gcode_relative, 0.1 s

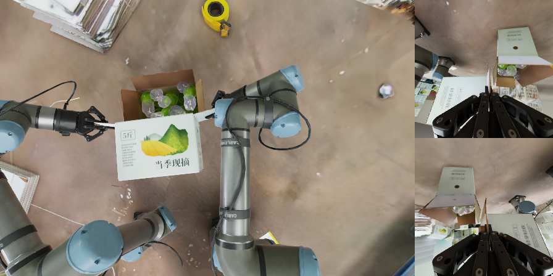R 560 -98 331, -34 75 -56, -94 -31 14, 3. L 496 251 331, -5 -82 -57, 99 3 -14, 3. Camera 484 -145 1108, -1 6 -100, 7 -100 -6

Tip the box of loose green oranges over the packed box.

T1 G91 G1 X-14.1 Y-8.0 Z7.4 A0.5 B-3.9 C0.1 S0.0
T2 G91 G1 X-13.4 Y-7.3 Z6.9 A0.7 B-3.9 C-0.3 S0.0
